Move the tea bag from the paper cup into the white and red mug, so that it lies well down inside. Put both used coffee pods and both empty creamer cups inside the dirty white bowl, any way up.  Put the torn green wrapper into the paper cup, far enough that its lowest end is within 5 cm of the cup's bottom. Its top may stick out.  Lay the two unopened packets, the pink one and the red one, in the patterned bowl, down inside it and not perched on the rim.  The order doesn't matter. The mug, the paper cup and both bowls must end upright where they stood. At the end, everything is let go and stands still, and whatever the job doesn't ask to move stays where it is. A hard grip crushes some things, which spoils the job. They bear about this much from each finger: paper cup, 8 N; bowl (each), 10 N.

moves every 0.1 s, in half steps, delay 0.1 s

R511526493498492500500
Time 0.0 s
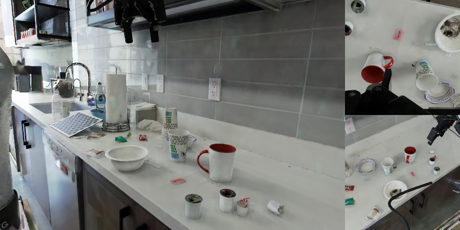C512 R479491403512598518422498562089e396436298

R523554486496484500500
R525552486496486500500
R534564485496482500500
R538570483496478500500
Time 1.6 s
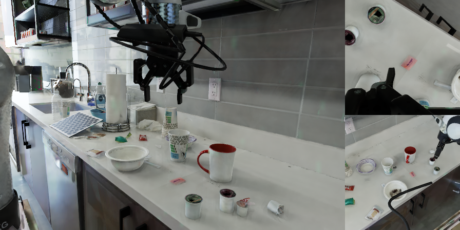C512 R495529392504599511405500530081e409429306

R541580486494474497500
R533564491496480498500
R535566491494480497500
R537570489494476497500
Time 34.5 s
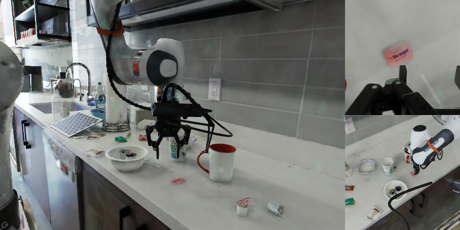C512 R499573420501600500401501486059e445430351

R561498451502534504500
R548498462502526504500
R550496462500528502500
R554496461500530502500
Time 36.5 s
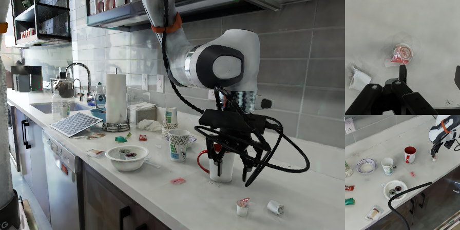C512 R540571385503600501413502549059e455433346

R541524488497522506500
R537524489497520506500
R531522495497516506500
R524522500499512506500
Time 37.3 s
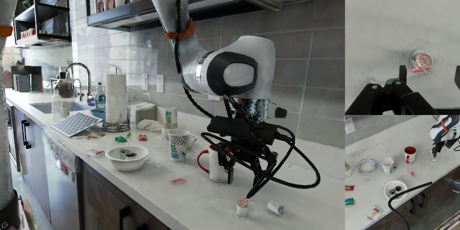C512 R544576381501600500419501559059e460435348

R517524510500508502500
R519520510500506502500
R519514510
R519512512
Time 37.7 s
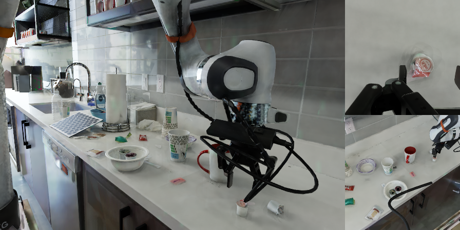C512 R544577381500600499420500560059e461436349

R519510512
R519510512
R515510509
R512510505
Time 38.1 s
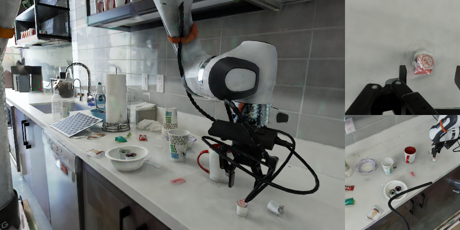C512 R546578382500600500421500561059e462437350

R504506502
hold
R498498500
R496494500
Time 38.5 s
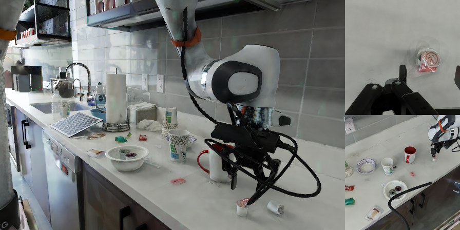C512 R547579383500600500421500562059e463438351

R494494499
R494496499
R494496499
R494496499
R494496499
R496496500
R496494500
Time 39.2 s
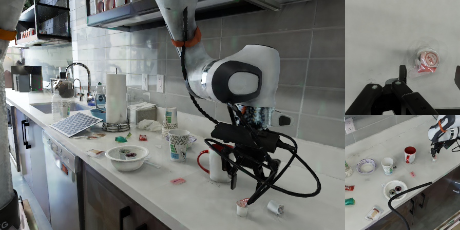C512 R547579383500600500421500561059e463438351

R498496500
R498496500
hold
hold
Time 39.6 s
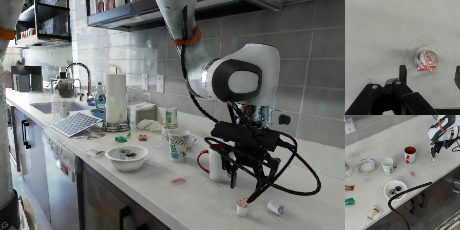C512 R547579383500600500421500561059e463438351

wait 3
R500522498500496500500
R500538500500494500500
R504550500500492500500
R508556503500492498500
R512554505502494496500
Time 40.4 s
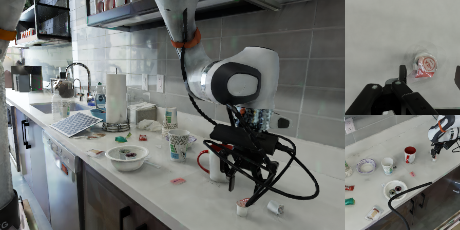C512 R545582382498600499420499561059e464439352

R515550507502494496500
R515542507502496496500
R518534506503496494500
R520530506503496494500
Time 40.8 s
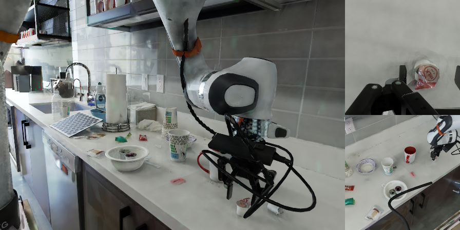C512 R545587382498600498420499560059e466441354

R520530506503496494500
R518532506502496496500
R516532505504496496500
R518528506504496496477
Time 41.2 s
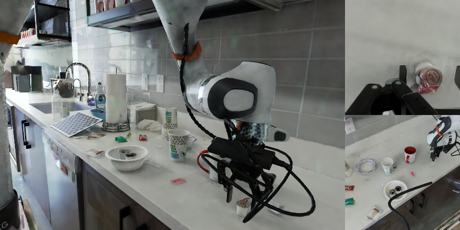C512 R545589382498600498420499560059e467442355

R520522506504496496477
R520518506502496496480
R520514506502496496491
R519514508503496494500
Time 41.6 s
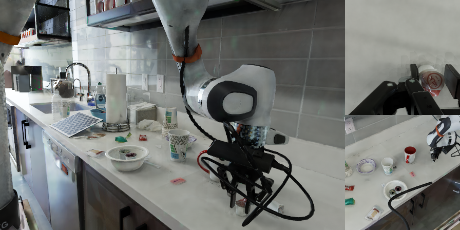C512 R544590382498600498420499560036e468442355

R519514508503496494500
R518514506502496496500
R514512503
R510508501
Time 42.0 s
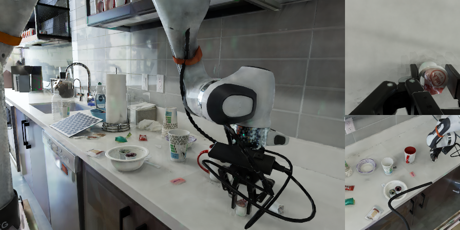C512 R546591383500600499419500559036e469443355

R506502501
hold
R498496502500500500463
R496496502500500500463
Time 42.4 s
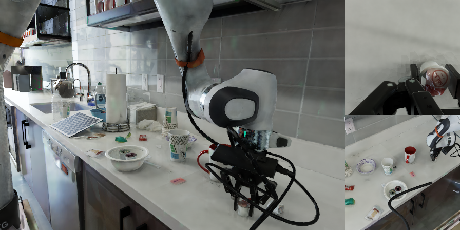C512 R547592383500600500419500559034e470444355

R496498500500500500466
R496498500500500500469
R496498500500500500469
R496498500500500500469
R496498500
R496498500
R496498500
R496498500
R496498500
R496498500
R496498500
R496498500
R496498500
R496498498
R498498498
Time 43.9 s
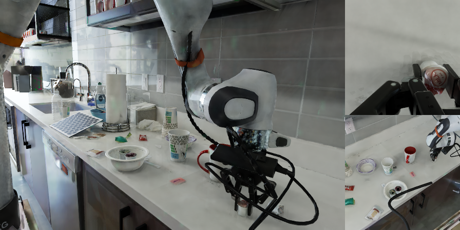C512 R547592383500600500419500558030e470444355

hold
hold
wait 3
R498468500
R496436504500502500490
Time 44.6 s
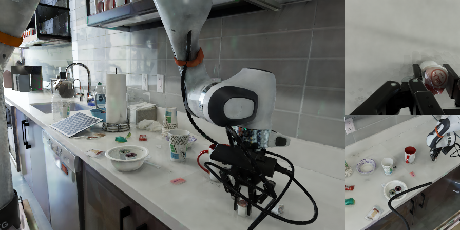C512 R547591383500600500419500559030e469443355

R472426518500504500490
R445428529498506502490
R424440537498508504490
R412458540495508506490
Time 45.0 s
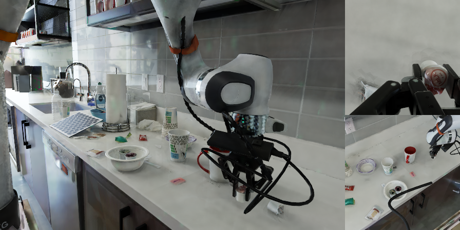C512 R543582388502600502420500560030e463438353

R410472540495508506490
R410480540494508503490
R434486524494506503490
R435486526494506501490
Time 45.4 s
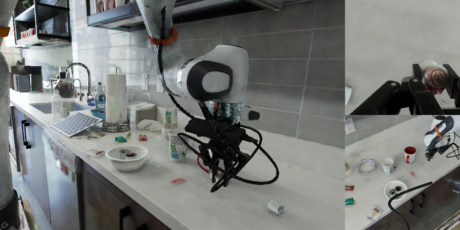C512 R531579396501600502421499562030e456434351

R435486530496506502490
R426484539496508502490
R441486531496506502490
R439486535496506500490
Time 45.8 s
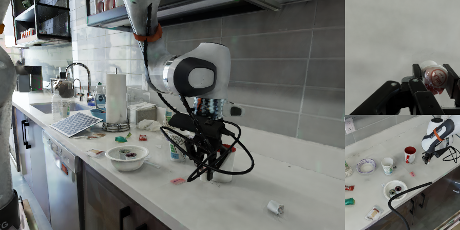C512 R521577402500600502423499563030e451432351

R436486536496506500490
R428486542496506500490
R445488533496506500490
R443486535496506500490
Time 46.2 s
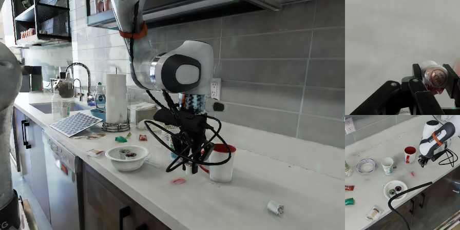C512 R511576408499600502424499564030e448431350

R441486535496506500490
R430484542496508500490
R445488531494506499490
R441486533494506499490
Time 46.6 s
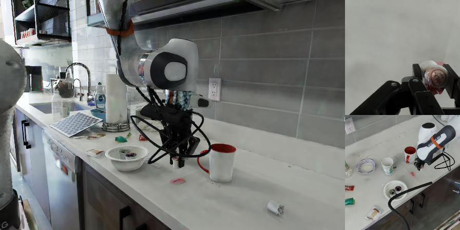C512 R502574415500600502425498566030e444430350

R439486535494506499490
R430484542494508499490
R445486531494506499490
R441486531494506499490
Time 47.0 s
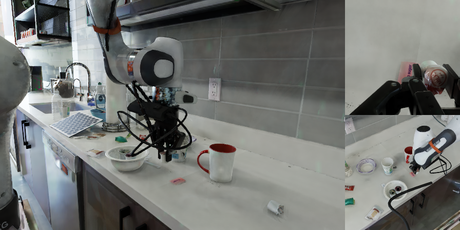C512 R493573422500600503426498568030e441429350

R439486533494506499490
R430484538494508499490
R445488529492506499490
R443486531492506499490
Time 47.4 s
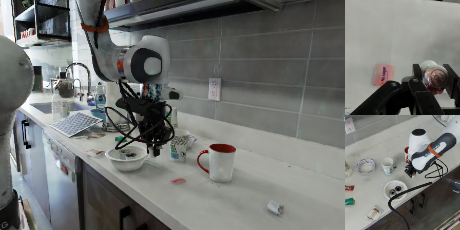C512 R483571428500600503428498569030e439429350

R441486533492506499490
R432484542492508499490
R449486533494506499490
R448484539494506499490
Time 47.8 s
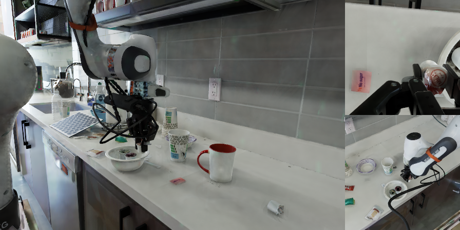C512 R473570433500600503429498570030e437428350

R448484543492506499490
R437484550492508499490
R452486542492506499490
R450504544492508499490
